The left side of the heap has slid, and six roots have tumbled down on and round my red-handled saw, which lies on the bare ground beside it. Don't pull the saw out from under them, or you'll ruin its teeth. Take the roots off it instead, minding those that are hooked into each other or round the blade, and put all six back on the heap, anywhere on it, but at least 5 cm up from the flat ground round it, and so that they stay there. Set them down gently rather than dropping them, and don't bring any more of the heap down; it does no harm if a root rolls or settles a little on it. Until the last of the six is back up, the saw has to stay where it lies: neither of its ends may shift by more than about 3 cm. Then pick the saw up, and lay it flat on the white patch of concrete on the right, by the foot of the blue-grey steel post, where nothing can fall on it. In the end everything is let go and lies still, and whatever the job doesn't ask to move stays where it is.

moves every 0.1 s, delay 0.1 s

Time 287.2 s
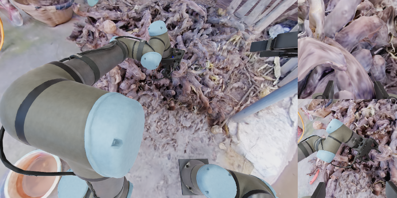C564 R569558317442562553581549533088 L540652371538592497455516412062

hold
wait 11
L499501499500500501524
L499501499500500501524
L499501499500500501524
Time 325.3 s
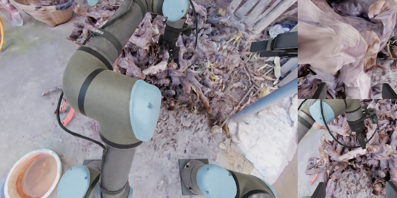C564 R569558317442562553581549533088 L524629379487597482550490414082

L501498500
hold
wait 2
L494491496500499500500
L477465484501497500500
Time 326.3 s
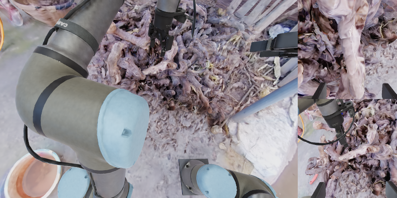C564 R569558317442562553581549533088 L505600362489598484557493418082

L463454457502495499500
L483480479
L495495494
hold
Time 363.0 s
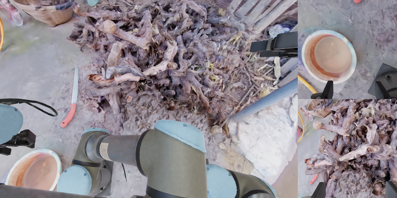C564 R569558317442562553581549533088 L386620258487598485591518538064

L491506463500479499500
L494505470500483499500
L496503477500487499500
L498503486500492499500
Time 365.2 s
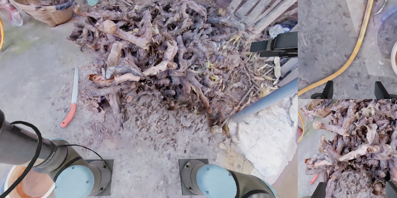C564 R569558317442562553581549533088 L346617155502600496503504600064

L530525392503479502500
L529522419502484502500
L520515451502490501500
L509507479501496501500
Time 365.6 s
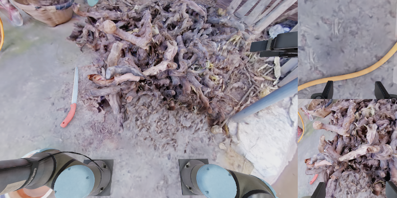C564 R569558317442562553581549533088 L355625118500600500478500597064

L502501494
hold
hold
hold
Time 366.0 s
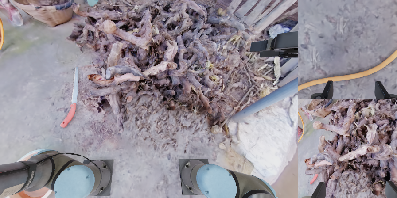C564 R569558317442562553581549533088 L356626115500600500476500597064

R498500503
R493499512497499500500
R486499525493498501500
R476499539488497501500
R464501551485497501500
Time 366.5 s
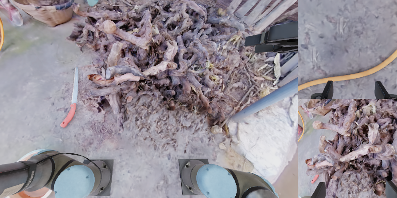C564 R565558322440564549580551531088 L356626115500600500476500597064

R449504561482496500500
R432509567480496499500
R412516570479496497500
R392524567479496495500
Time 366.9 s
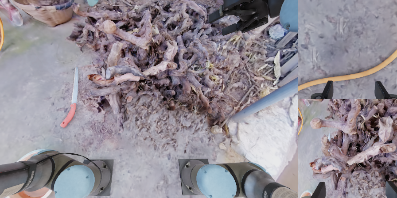C564 R545559345439573530579557522088 L356626115500600500476500597064

R372533560479497492500
R355542547480497489500
R403530525488498492500
R395536513489498492500
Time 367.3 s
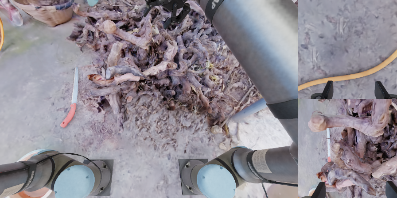C564 R499571365446584507584553511088 L356626115500600500476500597064

R375546501489499489500
R388541499491499491500
R392544485493499490500
R378552470494499489500
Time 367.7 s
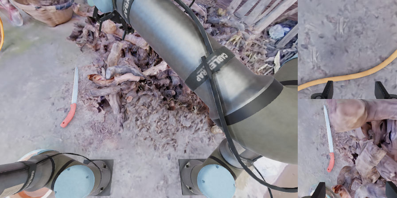C564 R460586366456590496589544507088 L356626115500600500476500597064

R392546472495498490500
R404547462497499490500
R399552450498499490500
R412546453498499491500
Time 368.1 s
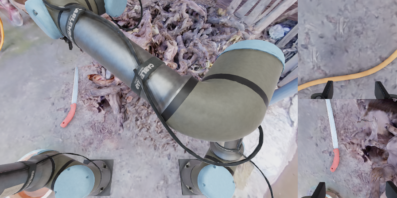C564 R421603355468594490594533506088 L356626115500600500476500597064

R428543453499500493500
R431543447500500492500
R417552433500499491500
R442540448501499493500
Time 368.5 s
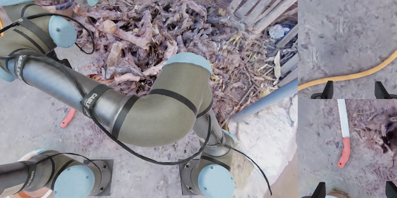C564 R390621335478597489597522506088 L356626115500600500476500597064

R466526467500500497500
R486511485
R497503496
hold
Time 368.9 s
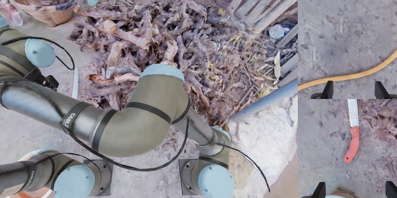C564 R378629324482598489598518506088 L356626115500600500476500597064

hold
hold
hold
R490536506503500496500
R476616517510502490500
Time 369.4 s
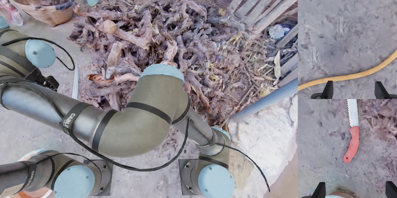C564 R378630323483598489598518506088 L356626115500600500476500597064

R479608516509502491500
R484639516512503489500
R493616512511502490500
R495595508509501492500
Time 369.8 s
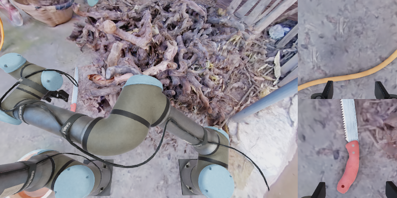C564 R370681330498600505600502505088 L356626115500600500476500597064

R500526502502500497500
R501502500
hold
hold
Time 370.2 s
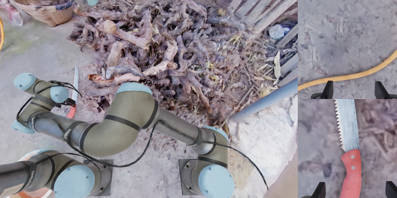C564 R370687330500600507600500505088 L356626115500600500476500597064

hold
hold
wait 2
R500505500500500500471
R500509501500500500471
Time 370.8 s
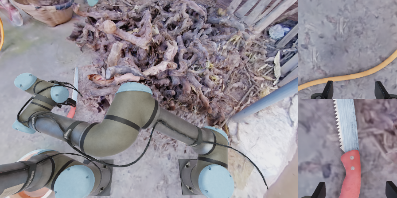C564 R370688330500600507600500505087 L356626115500600500476500597064

R500513501500500500472
R500512501500500500489
R500511500
R500510501
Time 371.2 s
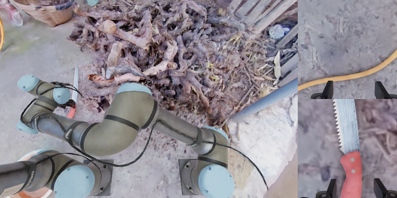C564 R370691331500600507600500504059 L356626115500600500476500597064

R500509501
R500508501
R500507500
R500507500
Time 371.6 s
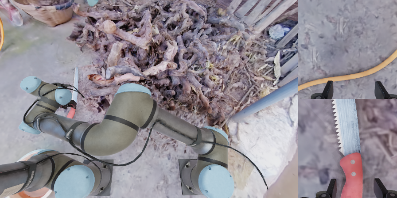C564 R370694331500600507600500504059 L356626115500600500476500597064

R501507500
R500506500
R500506500
R500505500
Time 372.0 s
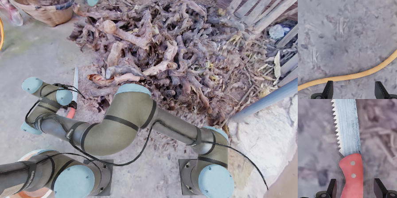C564 R370696331500600507600500504059 L356626115500600500476500597064

R500504501
R500504501
R500504500
R500504500
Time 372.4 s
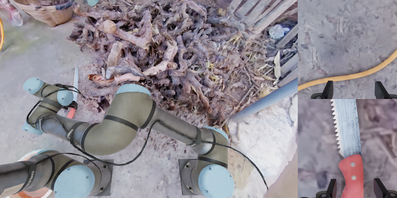C564 R370697331500600507600500504059 L356626115500600500476500597064

R499503500
R500504500
R500504500
R500504500
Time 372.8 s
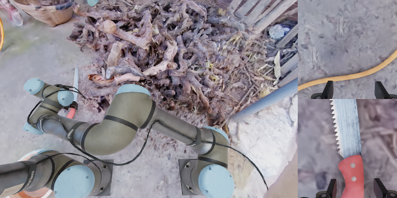C564 R370698331500600507600500504059 L356626115500600500476500597064

R500504500
R500504500
R500504500
R500503500
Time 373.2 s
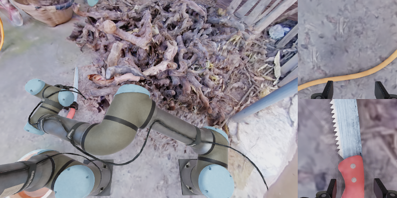C564 R370699331500600507600500504059 L356626115500600500476500597064

R500502500
R500501500
hold
hold
R500500500500500501460
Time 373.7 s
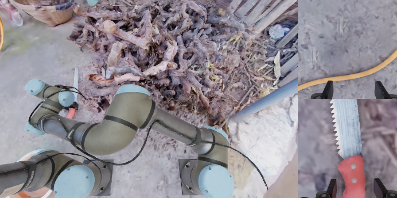C564 R370699331500600507600500504059 L356626115500600500476500597064

R500500500500500501460
R500500500500500500460
R499497501500500500460
R499498500500500500471
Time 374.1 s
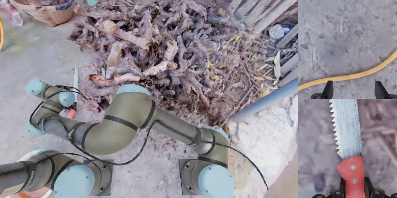C564 R370699331500600507600500504029 L356626115500600500476500597064

R500501500500500500471
R500500500500500500471
hold
R500493500
R500487500
R500482500
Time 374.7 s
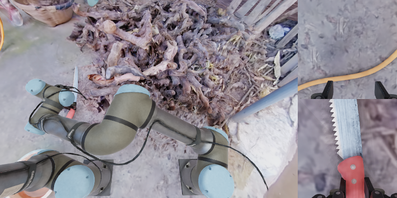C564 R371698331500600507600500504029 L356626115500600500476500597064

R499481500
R499481500
R499481500
R499481500
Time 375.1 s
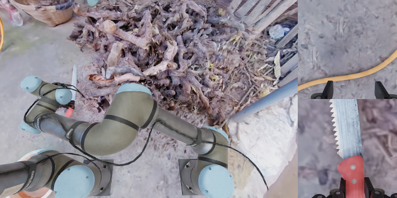C564 R370693331500600507600500504029 L356626115500600500476500597064

R499482500
R499488500
R499494500
R500498500
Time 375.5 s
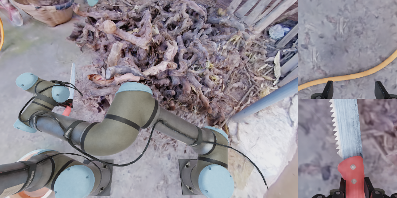C564 R370688331500600507600500504029 L356626115500600500476500597064

R500498500
R500498500
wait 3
R504489499501502499490
R515460495504506496490
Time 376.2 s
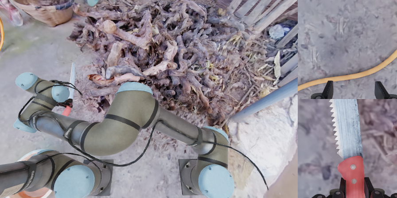C564 R371687331500600507600500504029 L356626115500600500476500597064

R534420490508512493490
R554385484513517491490
R574365482516520491490
R552411488511513494490
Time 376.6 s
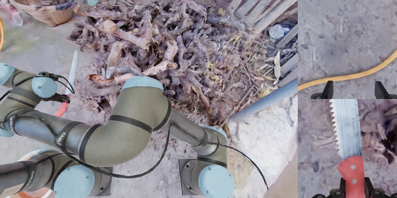C564 R385657327511598517599492488029 L356626115500600500476500597064

R560411489512512495490
R573405488515513494490
R564415489513511496490
R557431492512509497490
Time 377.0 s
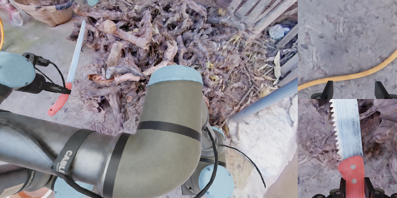C564 R410620323522592531594488469029 L356626115500600500476500597064

R554443493510508498490
R554442493511508498490
R524476497505503500490
R505496499
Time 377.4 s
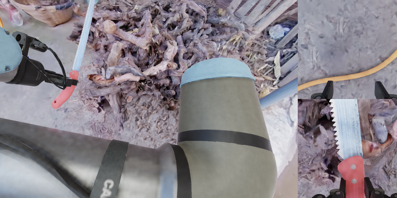C564 R428599320528587540590491458029 L356626115500600500476500597064

hold
hold
hold
R510501504498503500490
R540501512494512501490
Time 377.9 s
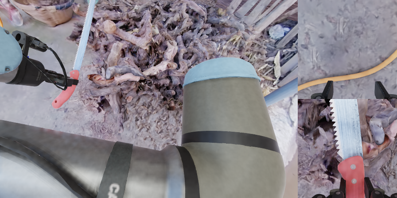C564 R429599320528587541590491458029 L356626115500600500476500597064

R582501520489524503490
R620501519485536506490
R644502508482545508490
R654503489479551509490
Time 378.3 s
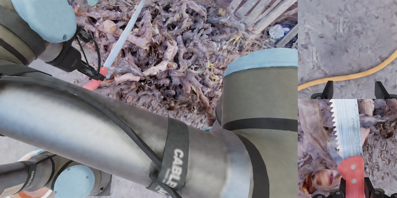C564 R468600326533594512567486427029 L356626115500600500476500597064

R649504468479554510490
R632505451479554510490
R607506442481550510490
R581506442483544509490
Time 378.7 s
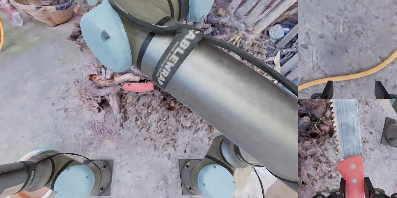C564 R513601314517595473518470406029 L356626115500600500476500597064

R554505451487534508490
R530503469492522505490
R512502487497509502490
R503501497
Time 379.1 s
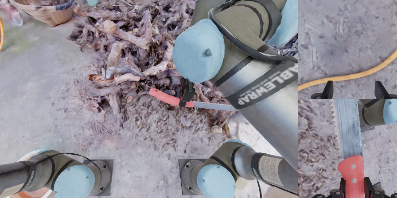C564 R532603298494590457484456411029 L356626115500600500476500597064

hold
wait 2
R509504500
R532515501503500502490
R564531499507499503490
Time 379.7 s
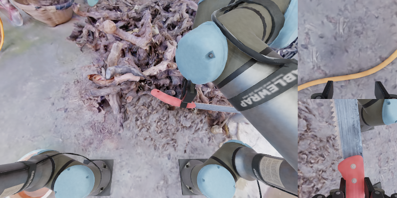C564 R534604298494590457484456411029 L356626115500600500476500597064

R589545491511498503490
R601553480512497501490
R600556468512497499490
R588554461510498498490
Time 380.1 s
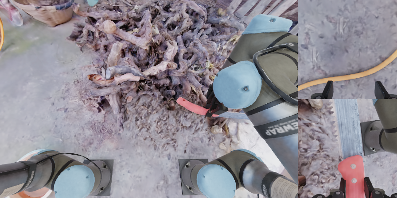C564 R566620293493595469487468406029 L356626115500600500476500597064

R568546462507498497490
R542531473504499498490
R518514487
R504503497
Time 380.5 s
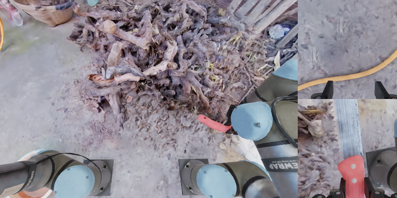C564 R589636280496597477488476404030 L356626115500600500476500597064

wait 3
R502501501501500500490
R509505504503499501490
R519511507506499503490
R529516508508498503490
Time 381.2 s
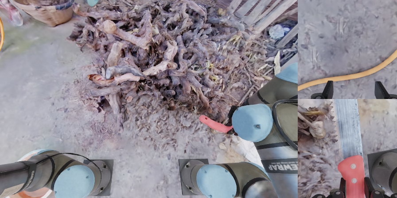C564 R592637282495598480490480403030 L356626115500600500476500597064

R537519506510498503490
R544521503511497502490
R549521498512497500490
R550521493511497498490
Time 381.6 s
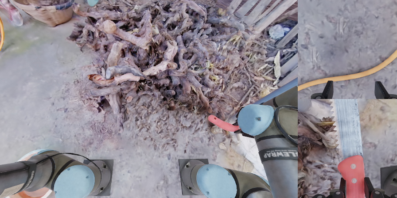C564 R608645283493600494493493400030 L356626115500600500476500597064

R547518488510498497490
R542516485508498497490
R532512486507498497490
R520508490504499498490
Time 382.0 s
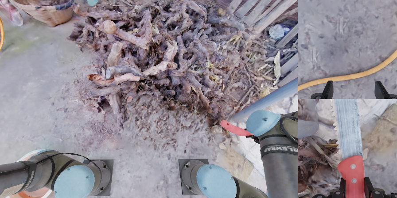C564 R623651278497600505496505400030 L356626115500600500476500597064

R509503495
R502501499
hold
hold
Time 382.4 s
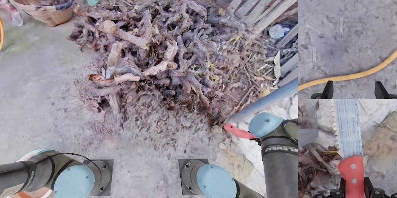C564 R626651277498600507496507400030 L356626115500600500476500597064

hold
R502500501500499499490
R507501503500497499490
R515502504500494499490
R524503506500491499490
R532504507501488498490
R540507507500486497490
